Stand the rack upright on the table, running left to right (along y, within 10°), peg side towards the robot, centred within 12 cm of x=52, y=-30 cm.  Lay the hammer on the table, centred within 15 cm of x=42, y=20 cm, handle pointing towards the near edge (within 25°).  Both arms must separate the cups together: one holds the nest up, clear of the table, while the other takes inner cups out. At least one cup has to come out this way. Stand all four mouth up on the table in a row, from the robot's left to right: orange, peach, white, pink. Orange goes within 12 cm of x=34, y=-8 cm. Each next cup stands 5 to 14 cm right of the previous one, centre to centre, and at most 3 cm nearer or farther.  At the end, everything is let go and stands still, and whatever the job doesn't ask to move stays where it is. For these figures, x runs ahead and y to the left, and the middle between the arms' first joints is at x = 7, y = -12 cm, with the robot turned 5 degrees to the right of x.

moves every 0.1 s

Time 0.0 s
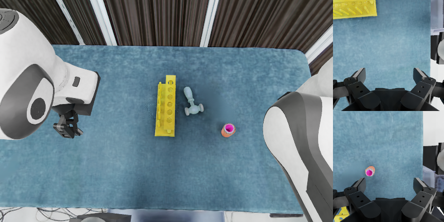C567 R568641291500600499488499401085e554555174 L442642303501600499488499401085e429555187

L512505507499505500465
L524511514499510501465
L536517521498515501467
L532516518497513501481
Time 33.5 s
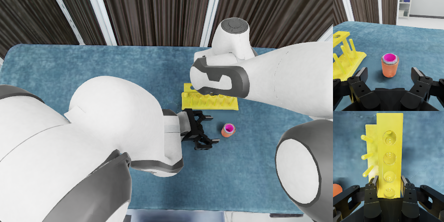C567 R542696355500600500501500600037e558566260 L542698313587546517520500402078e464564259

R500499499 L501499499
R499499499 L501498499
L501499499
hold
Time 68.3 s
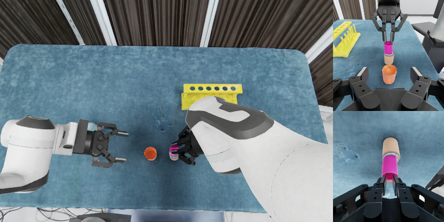C567 R503688293437577502498501400014e553549221 L465684293589545499499499400075e428550239

R507456488
R512456489
R528468490
R543481491
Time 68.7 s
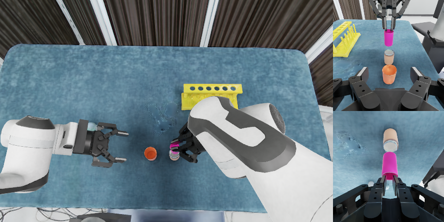C567 R505678293437578502499502400014e556548210 L465684293589545499499499400075e428550239

R555492491
R546498491498500502500
R545500491
R544501491
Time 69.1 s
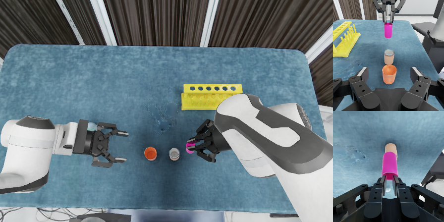C567 R518677293437577503497501400014e558548206 L465684293589545499499499400075e428550239

R549502492
R540501492
R542503492
R543506492498498501500
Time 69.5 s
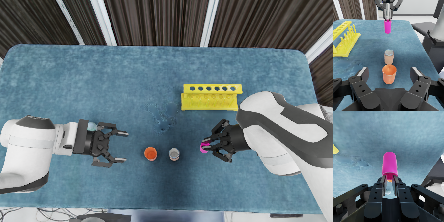C567 R530678294437577503497502400014e559548207 L465684293589545499499499400075e428550239

R548508493498498501500
R539507493498498502500
R535518495498498502500
R531528497498497502500
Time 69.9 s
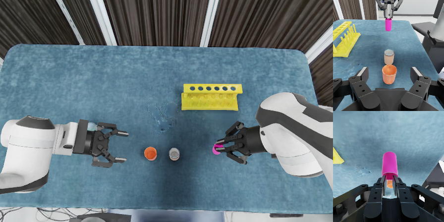C567 R541681293437577504496502400014e561548209 L465684293589545499499499400075e428550239

R527531497497496502500
R521536499497497501500
R515535500498498501500
R510532502
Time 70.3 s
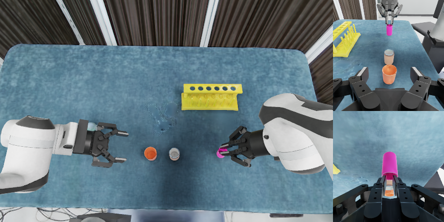C567 R545690292437577502498501400014e562548220 L465684293589545499499499400075e428550239

R507527502
R506522503
R504514503
R503512504
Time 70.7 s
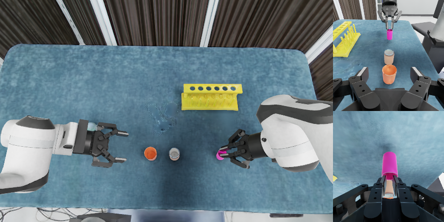C567 R546696291436577501499500400014e562550228 L465684293589545499499499400075e428550239

R503510504
R502511503
R502512502
R502510502
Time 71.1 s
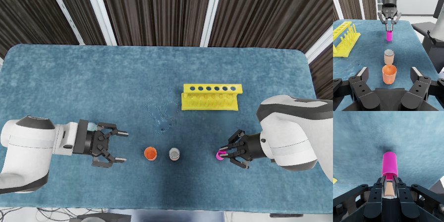C567 R547698292436577501498500400014e563551231 L465684293589545499499499400075e428550239

R501510502
R501509503
R501507503
R501506503
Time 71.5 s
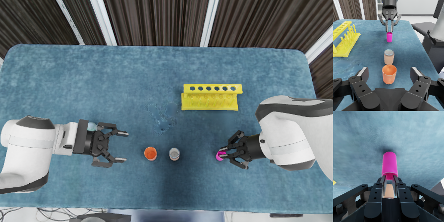C567 R547700292436577501498500400014e563551233 L465684293589545499499499400075e428550239

R501504503
R501503503
R501503503
R501503502
R501503502
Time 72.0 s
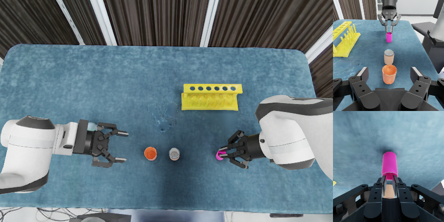C567 R547700292436577501499500400014e563552234 L465684293589545499499499400075e428550239

R500502501
hold
hold
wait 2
R500500499499500501495
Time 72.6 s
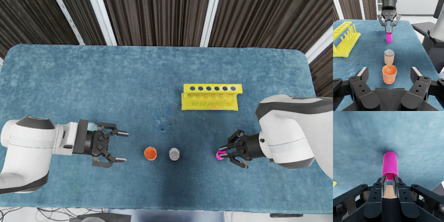C567 R547701292436577501499501400014e563552235 L465684293589545499499499400075e428550239

R500500499499500501495
R500500499499500501495
hold
R501498501
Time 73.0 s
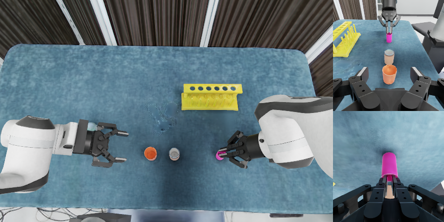C567 R547701292436577500499499400009e563552236 L465684293589545499499499400075e428550239

R501497501
R501497500
R501498499
R501498499
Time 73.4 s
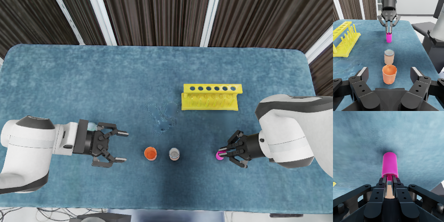C567 R547701292435576501499500400009e563552236 L465684293589545499499499400075e428550239

R501498499
hold
hold
hold
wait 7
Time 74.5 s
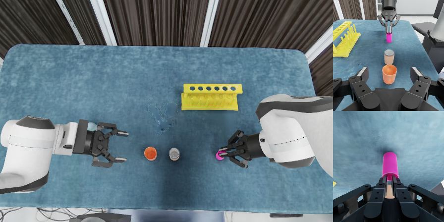C567 R547701292435576501499500400009e563552236 L465684293589545499499499400075e428550239

hold
hold
R500490498
R500480498
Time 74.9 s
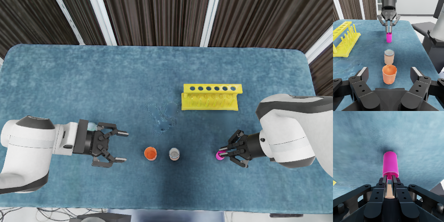C567 R547700293435576500500500400009e563552234 L465684293589545499499499400075e428550239

R488474499
R477470499
R463478496
R452488494
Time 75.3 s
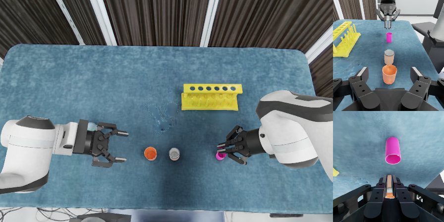C567 R542692294434575500500500400009e562550227 L465684293589545499499499400075e428550239

R450496493
R449502495
R450505497500502497500
R454505498500503497500
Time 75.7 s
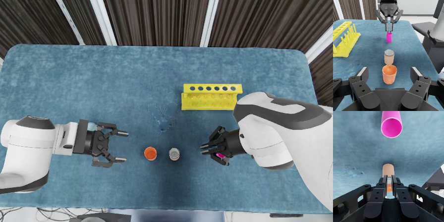C567 R527691292434575499501500400009e558549224 L465684293589545499499499400075e428550239

R454505498500503498500
R456504498500503498500
R460504498500503498500
R469505499500503498500
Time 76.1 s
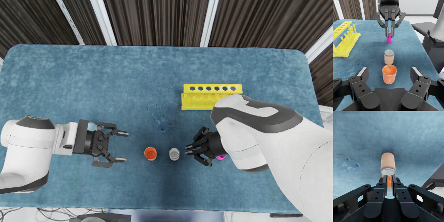C567 R514691292434575499501500400009e555549223 L465684293589545499499499400075e428550239

R475509500500503498500
R480512502500503498500
R483515502499503498500
R484517502499502498500
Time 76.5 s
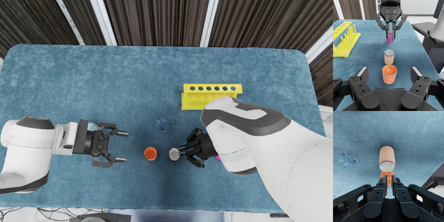C567 R509691291434575500500500400009e554549223 L465684293589545499499499400075e428550239

R485518503499502498500
R486519504500502498500
R486519505
R486519505
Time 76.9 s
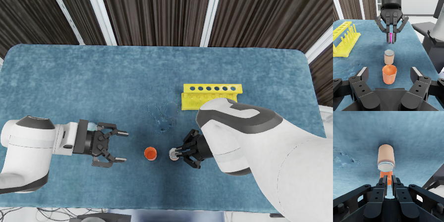C567 R507692291434575500499500400009e553549225 L465684293589545499499499400075e428550239

R487518505
R489517505
R491515505
R493514505
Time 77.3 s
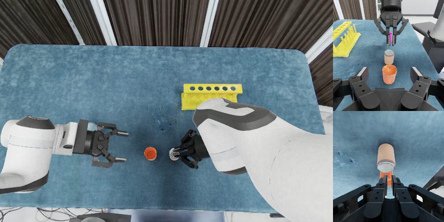C567 R505694291434575500500500400009e552550227 L465684293589545499499499400075e428550239

R494513504
R494512504
R494512504
R495511503
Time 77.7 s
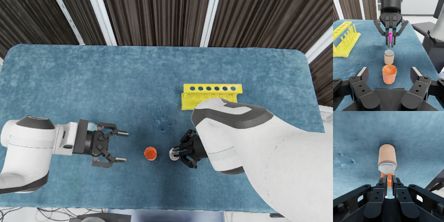C567 R504695291435576501499501400009e551550229 L465684293589545499499499400075e428550239

R496509502
R498505502
R500501502
R501498501
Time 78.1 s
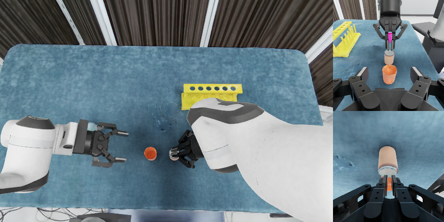C567 R503698292436576500499500400009e550551232 L465684293589545499499499400075e428550239

R501497500
R501497500
R501497499
R501497499
R501497499
R501497499
R501497499
R501497499
R501497499
R502498499
R502499498
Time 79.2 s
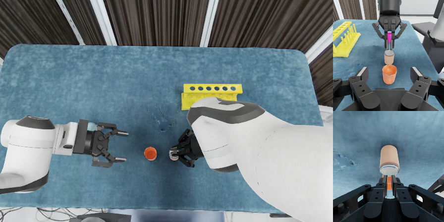C567 R503697293435576501499501400009e550551231 L465684293589545499499499400075e428550239

R502499497
R502500497
R502500497
hold
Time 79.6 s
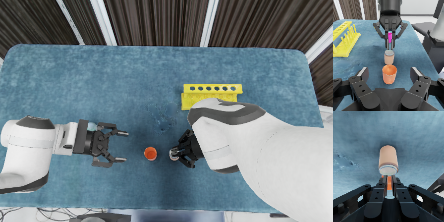C567 R504697292436576501499500400009e550551231 L465684293589545499499499400075e428550239

hold
hold
R499502503499500500491
R498504505499500500491
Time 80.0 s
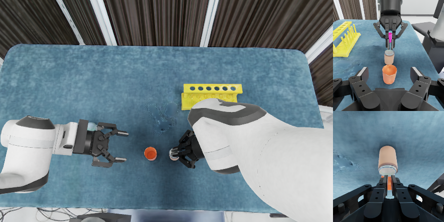C567 R504697292436576501499500400004e550551231 L465684293589545499499499400075e428550239

R498505506499500500492
R498507505
R498510505
R498510505
R498510505
R498510505
R498510505
R498509505
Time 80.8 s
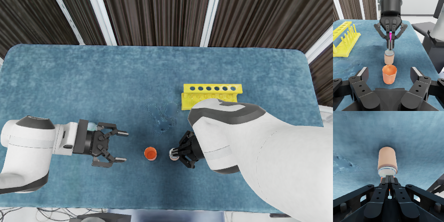C567 R504698292436576501498500400001e550551232 L465684293589545499499499400075e428550239

R498507506
R498504505
R499501504
hold
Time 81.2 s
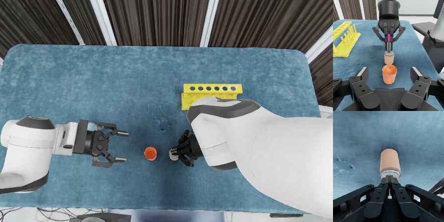C567 R503700293435576500499499400001e550552235 L465684293589545499499499400075e428550239

R501498500
R501498499
R501498498
R501498498
R501497498
R501497498
R500497498
R500497498
R500497498
R500498498
R501498498
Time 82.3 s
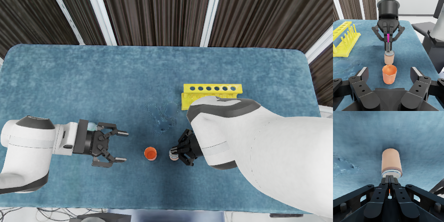C567 R503700294435576501499500400001e550552235 L465684293589545499499499400075e428550239

R501499497
R501499497
R500500497
R500500499
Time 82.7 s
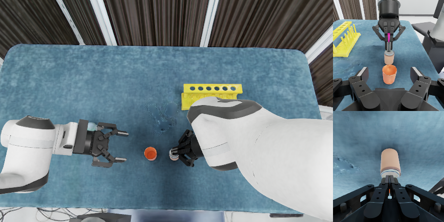C567 R504699293436576501499500400001e550552234 L465684293589545499499499400075e428550239

hold
hold
hold
R499500500500500500518
R499500500500500500518
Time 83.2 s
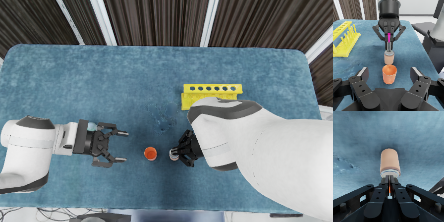C567 R504699293436576501499500400009e550552234 L465684293589545499499499400075e428550239

R499500500500500500516
hold
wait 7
R500493497
R501486495
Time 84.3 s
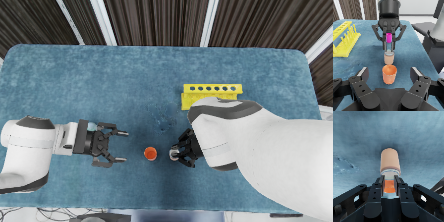C567 R504699293435576501498500400019e550552233 L465684293589545499499499400075e428550239

R501480493
R501474491
R502472489
R502471489
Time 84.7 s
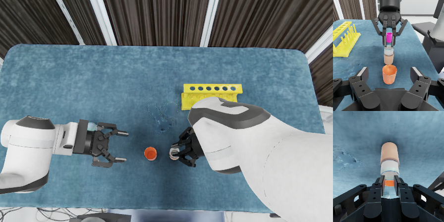C567 R504693293436576503497501400019e552550226 L465684293589545499499499400075e428550239

R501468489
R501466490
R502464491
R503463492
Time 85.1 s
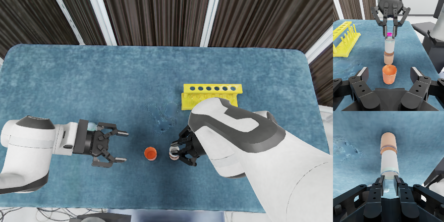C567 R503683292435576502498501400019e554548215 L465684293589545499499499400075e428550239

R519471494
R535480496
R536490497
R542503498
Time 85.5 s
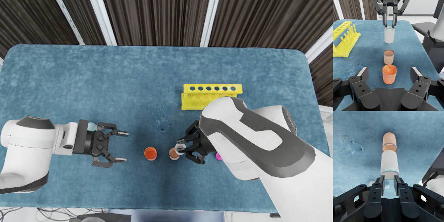C567 R509677293435576503498502400019e557548207 L465684293589545499499499400075e428550239

R544512498
R546518498498498500500
R540530499498498500500
R532539499497497500500
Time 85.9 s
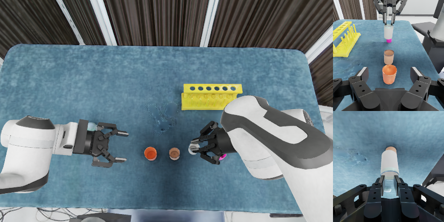C567 R521680293435576505496503400019e558548209 L465684293589545499499499400075e428550239

R522540498496497499500
R513540500496497500500
R508536505497498500500
R505532509
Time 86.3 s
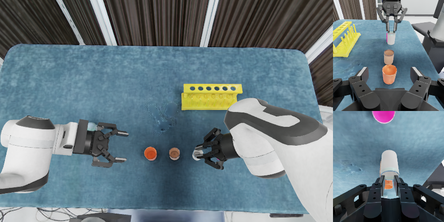C567 R524689290435576502499501400019e558548218 L465684293589545499499499400075e428550239

R505529510
R504525510
R504522509
R504520508
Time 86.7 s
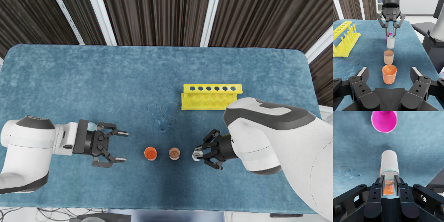C567 R524695291435576501499500400019e557549226 L465684293589545499499499400075e428550239

R503519508
R503518508
R503517508
R503516508
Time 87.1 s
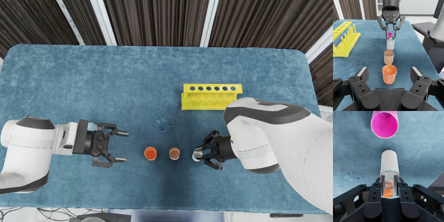C567 R525697291435576501499500400019e557550229 L465684293589545499499499400075e428550239

R502514507
R502512507
R502510507
R502509507
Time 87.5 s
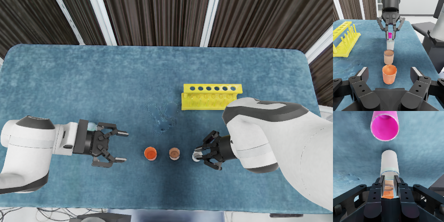C567 R525698291435576501499500400019e556551231 L465684293589545499499499400075e428550239

R502509507
R502508506
R502507504
R501505502
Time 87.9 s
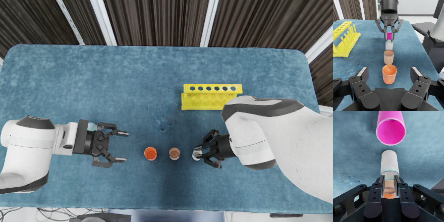C567 R525700293436576500499500400019e556551234 L465684293589545499499499400075e428550239

R501501501
R501501499
R501500498
R501500498
R501500498500501500495
R501500498500500500495
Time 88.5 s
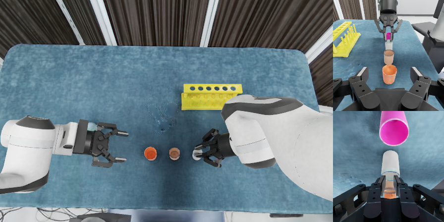C567 R525701293436576500499500400016e556552235 L465684293589545499499499400075e428550239

R501500498
R500499498
R499498499
R499497499
R499497499
R500497500
R500497500
R500497500
R500497500
R500497500
R500497500
R500497500
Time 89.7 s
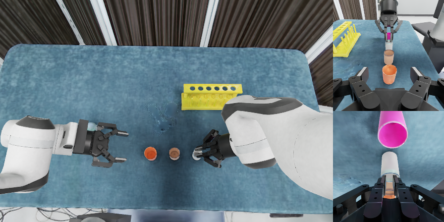C567 R525701293436576500499500400014e556552235 L465684293589545499499499400075e428550239

R500498499
R500499498
R500499498
R500500498
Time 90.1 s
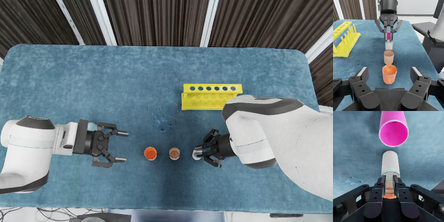C567 R525700293435576501499500400014e556552234 L465684293589545499499499400075e428550239

hold
hold
R500490499
R500480499
R505470499
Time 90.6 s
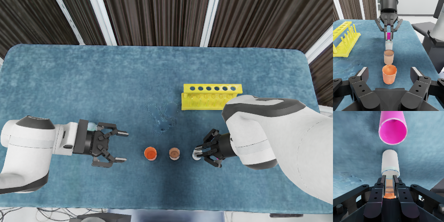C567 R525699293436577501499500400014e557551231 L465684293589545499499499400075e428550239

R509462499
R522455498
R533451496
R543450495
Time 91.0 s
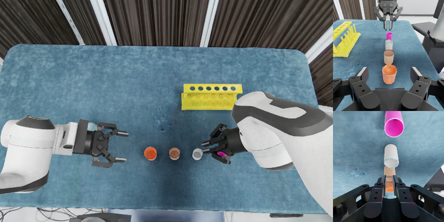C567 R531687294437577500500501400014e559548218 L465684293589545499499499400075e428550239

R547450495
R538464495
R526479495
R516492495
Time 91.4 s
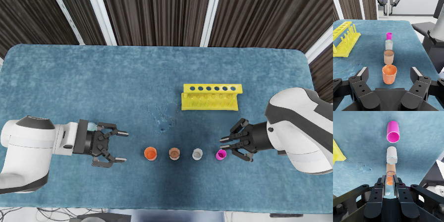C567 R543676294436577503498503400014e560548206 L465684293589545499499499400075e428550239

R511499494497499500500
R510501495496499500500
R511500496497500501500
R512500497497500501500
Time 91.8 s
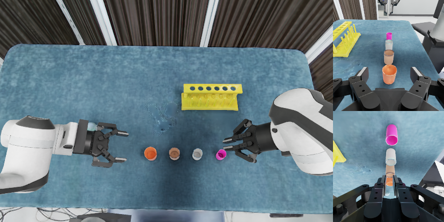C567 R545676293436577503498503400014e561548205 L465684293589545499499499400075e428550239

R511499497497500501500
R508499498497499501500
R506499498497499501500
R504499499497498501500
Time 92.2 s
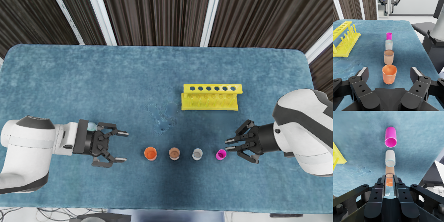C567 R547676292436577503498502400014e561548205 L465684293589545499499499400075e428550239

R504499499
R504499500
R504499502
R503499503
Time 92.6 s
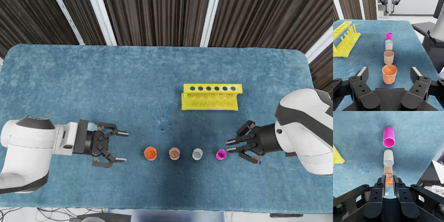C567 R547675292435576501499501400014e561548205 L465684293589545499499499400075e428550239

R502501503
R501503502
R500504501
R500504501
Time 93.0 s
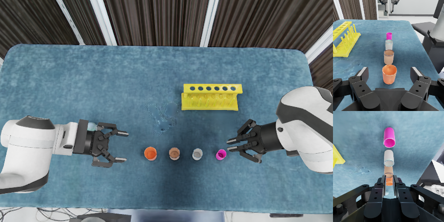C567 R548675292435576501499500400014e561548206 L465684293589545499499499400075e428550239

R499502501
hold
hold
hold
